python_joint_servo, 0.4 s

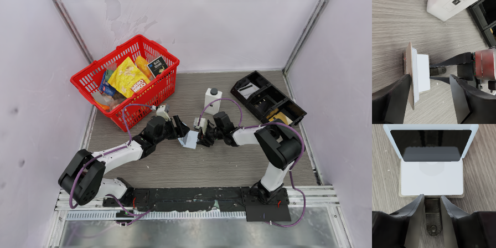R joints 33 101 40 18 -34 -29, 278 -28 19, 20 80 -56, 97 -24 1, 27. L joints -37 76 33 16 1 -41, 289 54 116, 70 -55 -46, -22 -77 60, 61. Camera -171 10 952, 50 2 -86, -1 -100 -3
right.servo_j([0.571, 1.758, 0.696, 0.310, -0.595, -0.498])
right.gripper.move(0.027)
left.servo_j([-0.644, 1.333, 0.574, 0.287, 0.016, -0.718])
left.gripper.move(0.061)

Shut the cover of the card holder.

right.servo_j([0.571, 1.763, 0.703, 0.289, -0.595, -0.502])
right.gripper.move(0.028)
left.servo_j([-0.592, 1.338, 0.525, 0.327, 0.016, -0.747])
left.gripper.move(0.060)
